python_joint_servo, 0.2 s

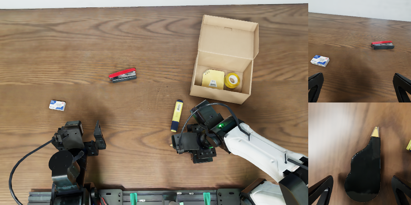R joints 33 84 36 -34 -17 -63, 170 -79 24, -4 32 -95, 99 14 0, 79. L joints 7 0 8 -28 4 -2, 218 264 138, 93 4 -36, 7 -100 6, 93. Camera 28 37 895, 33 1 -95, -1 -100 -1
right.servo_j([0.578, 1.458, 0.631, -0.585, -0.291, -1.091])
right.gripper.move(0.079)
left.servo_j([0.116, 0.007, 0.132, -0.493, 0.076, -0.030])
left.gripper.move(0.093)

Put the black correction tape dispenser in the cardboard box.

right.servo_j([0.578, 1.480, 0.637, -0.586, -0.278, -1.086])
right.gripper.move(0.075)
